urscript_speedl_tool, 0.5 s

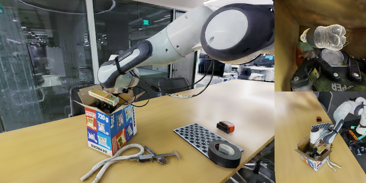R -175 354 653, -26 97 -1, -88 -23 41, 64. Camera 489, -1 29 96, 100 2 0

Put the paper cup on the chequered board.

speedl(in_tool([-0.006, -0.001, 0.003, 0.00, 0.00, 0.00]), a=5)
rq_move(70)
